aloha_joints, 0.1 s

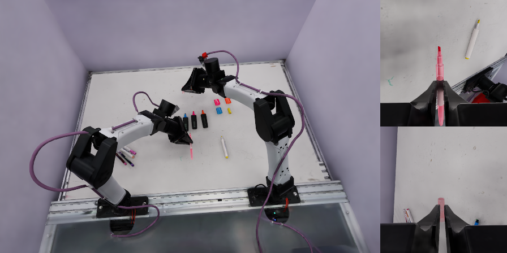R joints 26 121 93 -4 -22 42, 482 23 142, 53 68 -51, 18 -67 -72, 8. L joints -34 96 58 -24 25 -52, 242 21 81, 10 -59 -80, 17 -79 60, 9. Camera -137 27 889, 48 -2 -87, -7 -100 -2
[-0.592, 1.669, 1.006, -0.415, 0.438, -0.911, 0.10, 0.446, 2.119, 1.630, -0.076, -0.393, 0.738, 0.09]

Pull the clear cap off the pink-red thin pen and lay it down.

[-0.759, 1.736, 1.183, -0.572, 0.219, -0.999, 0.00, 0.372, 2.156, 1.754, -0.249, -0.362, 0.605, 0.00]
